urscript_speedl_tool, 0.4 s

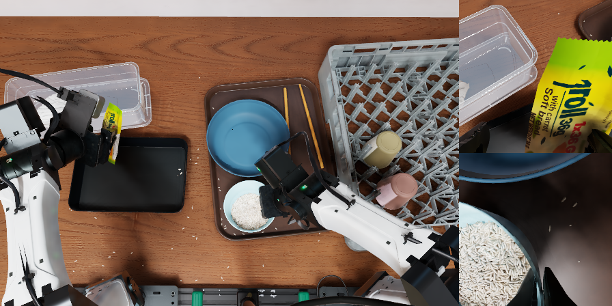R 99 857 192, -17 97 17, 97 14 18, 4. L -258 712 308, 29 72 63, 91 -1 -41, 61. Camera 914, 0 94 34, 100 0 0

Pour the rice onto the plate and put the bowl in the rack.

speedl(in_tool([0.105, 0.008, -0.095, -0.01, -0.09, -0.30]), a=5) # right
rq_move(255) # right
speedl(in_tool([0.000, 0.000, 0.000, 0.00, 0.00, 0.00]), a=5) # left
rq_move(83) # left
